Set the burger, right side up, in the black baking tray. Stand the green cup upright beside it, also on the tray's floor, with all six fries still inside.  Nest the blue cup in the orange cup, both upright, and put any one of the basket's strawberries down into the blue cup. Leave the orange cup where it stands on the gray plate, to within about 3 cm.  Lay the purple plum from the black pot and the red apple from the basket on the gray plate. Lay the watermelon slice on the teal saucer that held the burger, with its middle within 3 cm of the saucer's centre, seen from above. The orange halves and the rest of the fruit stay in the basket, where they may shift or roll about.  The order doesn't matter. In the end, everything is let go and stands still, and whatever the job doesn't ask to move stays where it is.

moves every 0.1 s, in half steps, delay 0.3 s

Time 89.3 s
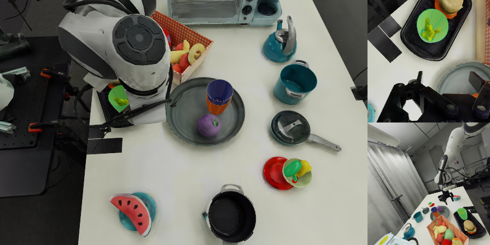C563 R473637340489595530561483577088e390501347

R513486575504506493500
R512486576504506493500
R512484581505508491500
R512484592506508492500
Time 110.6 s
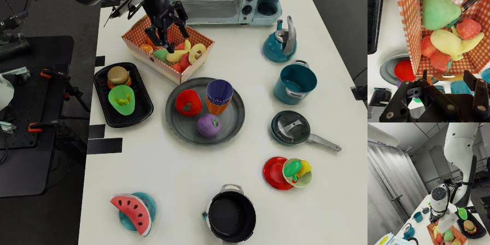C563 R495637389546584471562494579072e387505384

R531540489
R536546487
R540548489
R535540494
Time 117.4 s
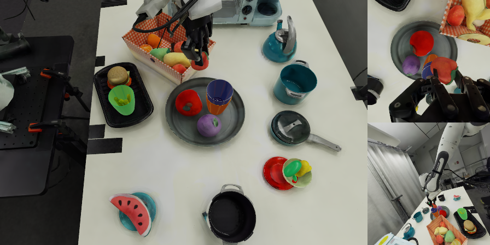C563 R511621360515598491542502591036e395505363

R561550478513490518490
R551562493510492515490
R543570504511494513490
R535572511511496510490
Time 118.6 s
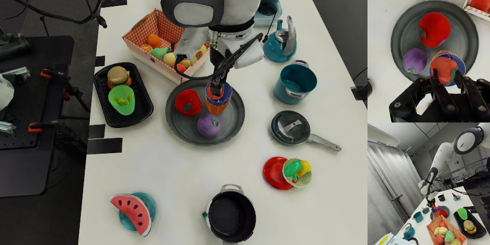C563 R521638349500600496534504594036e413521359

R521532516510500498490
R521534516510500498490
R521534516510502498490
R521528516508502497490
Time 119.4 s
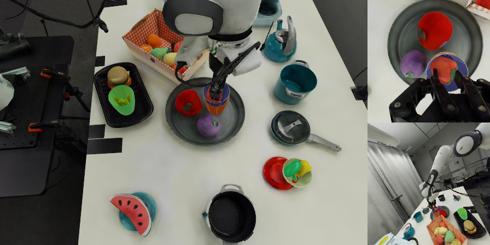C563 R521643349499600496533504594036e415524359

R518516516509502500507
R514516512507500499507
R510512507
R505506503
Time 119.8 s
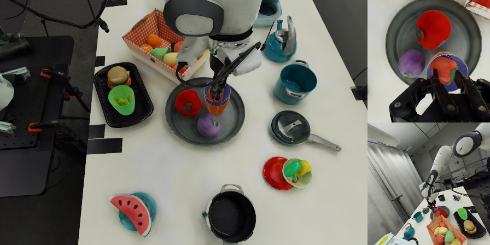C563 R522643350500600497534503594038e415524359

hold
R501496503
R498496504
R496496503
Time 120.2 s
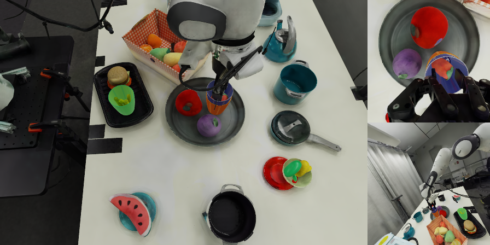C563 R524645351500600500534500594042e416526358

R496498500
R496498500
R496498500
R496498500
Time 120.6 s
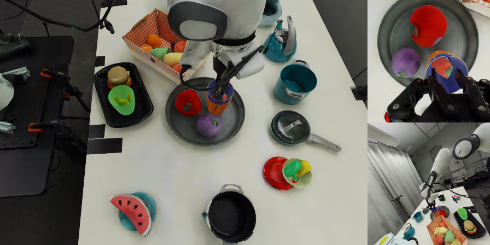C563 R524645351500600500534500594042e416526358

R496498500
R496498500
R494498499
R496498500
R496498500
R496498500
R496498500
R496498500
R496498500
R496498500
R496498500
R496498500
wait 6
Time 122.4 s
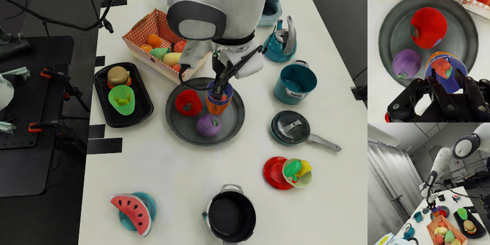C563 R523645351500600500534500594042e416526358

hold
R502482496500500500494
R502464496500500500494
R501432498
R501406498
R501384498
R500372496
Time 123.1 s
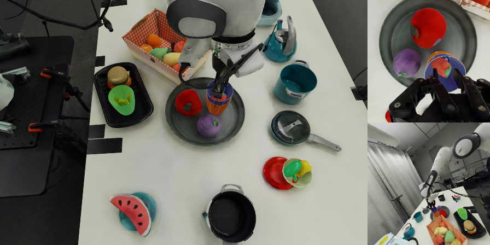C563 R524641351500600500534500594036e415524358

R502388496497500501540
R503410495497500501540
R503450495495500502540
R505482494495502502540
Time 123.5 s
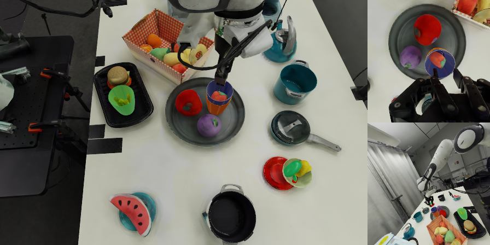C563 R523626352500600502533498594038e411519358

R508500493495502502531
R510506494496502503522
R511506492497502501513
R511506492
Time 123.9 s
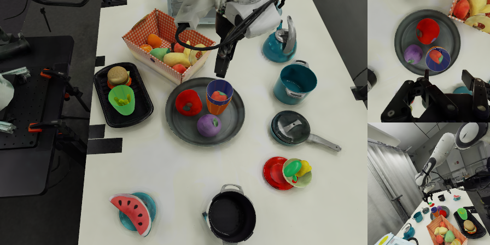C563 R522616352500600501533499595076e407515357

R513506493
R512506495
R510504498
R507502499
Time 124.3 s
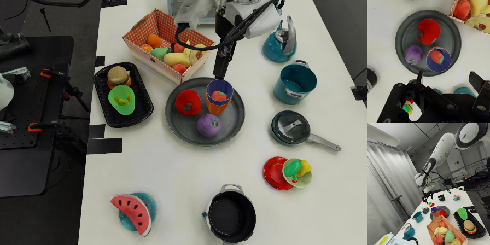C563 R522616351500600501532499595089e407515357

R504500500
hold
hold
hold
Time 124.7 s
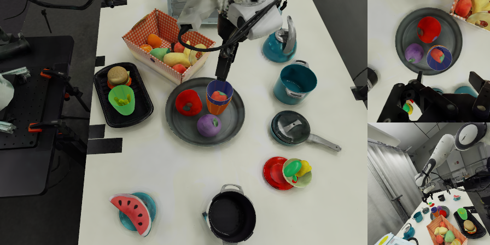C563 R524617351500600500533500594089e409516358

hold
hold
hold
hold
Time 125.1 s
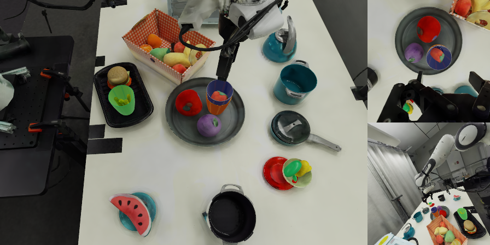C563 R524617351500600500533500594089e409516358

hold
hold
hold
hold
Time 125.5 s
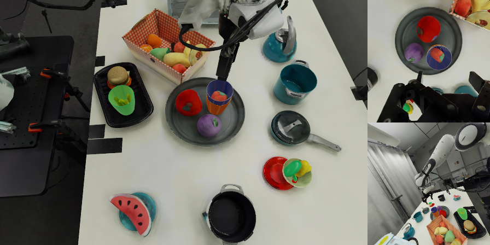C563 R524617351500600500533500594089e409516358

hold
hold
hold
hold
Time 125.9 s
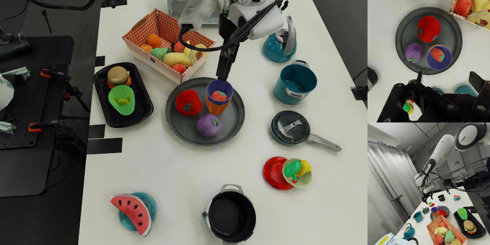C563 R524617351500600500533500594089e409516357

done
